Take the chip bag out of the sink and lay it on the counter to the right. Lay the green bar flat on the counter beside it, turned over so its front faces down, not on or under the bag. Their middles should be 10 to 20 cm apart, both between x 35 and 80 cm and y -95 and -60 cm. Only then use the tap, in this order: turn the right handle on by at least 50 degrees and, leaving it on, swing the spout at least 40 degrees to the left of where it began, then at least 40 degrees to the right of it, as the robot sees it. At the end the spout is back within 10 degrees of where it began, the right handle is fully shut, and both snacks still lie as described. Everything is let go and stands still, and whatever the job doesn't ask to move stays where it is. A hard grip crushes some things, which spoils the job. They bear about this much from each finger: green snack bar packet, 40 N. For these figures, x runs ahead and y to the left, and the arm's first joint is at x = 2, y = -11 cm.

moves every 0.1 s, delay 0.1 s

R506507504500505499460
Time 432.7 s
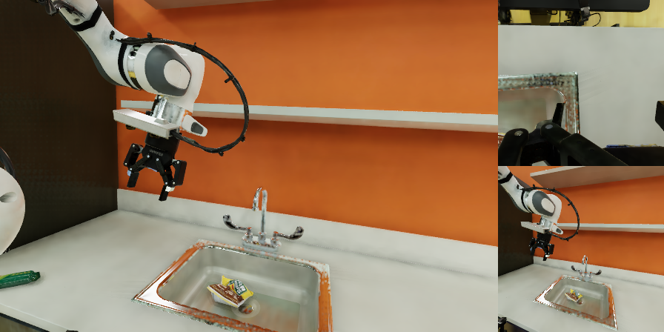C510 R441547389474596489407478531087e422440290

R512515509499511498460
R523529517499521496462
R532540524498529494472
R538549528497535494482
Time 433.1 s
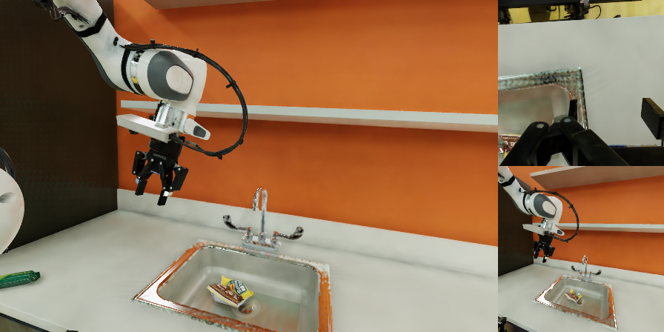C510 R444551392475597492411481541060e423440294

R541553530497537493491
R542554532497539493500
R542554533497539493500
R542552535497539494500
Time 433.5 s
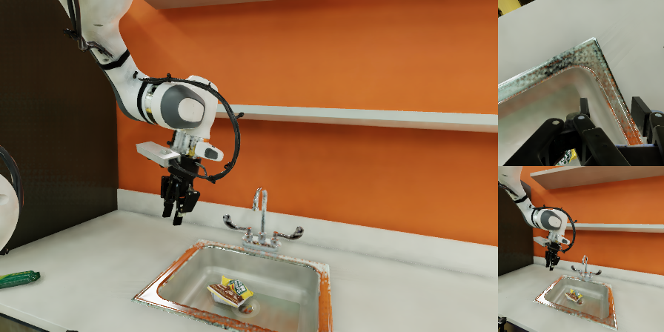C510 R456566399481598497430488571046e427440307

R542551537497540494500
R543551539497540494500
R544552539497540493500
R545553539497540493500
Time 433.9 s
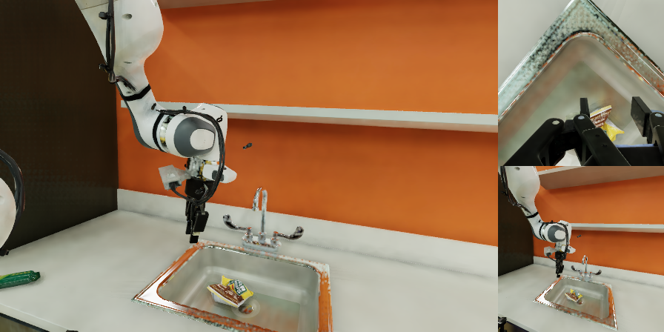C510 R467581407487599500462495592046e432444323

R546554539497539493500
R545552538497538492500
R544551537497536492500
R535541532498529493500
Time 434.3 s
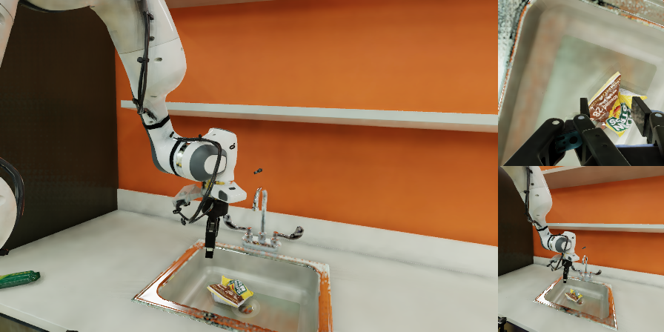C510 R479596416494600501501499600046e438452339

R528533528498523494500
R519519521499515496500
R512509515500509497500
R507502511501505498500
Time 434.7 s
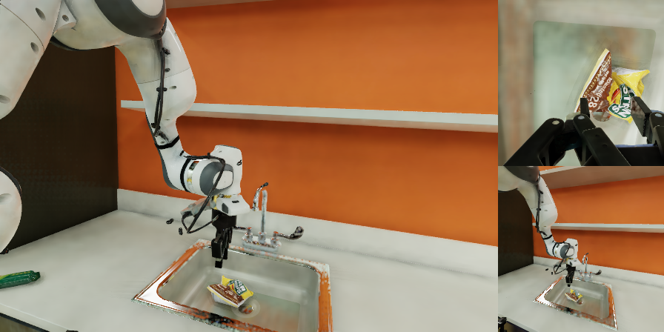C510 R486606421499600499522501598046e440460350

R505499508501503499500
R503498506
R503498505
R502499504
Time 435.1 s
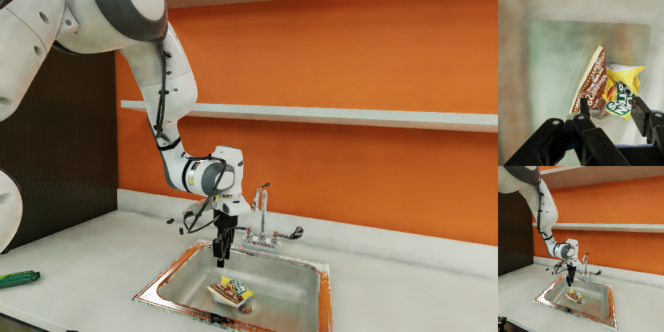C510 R488606423500600499524501597046e440461351

R501500503
R500501502
hold
hold
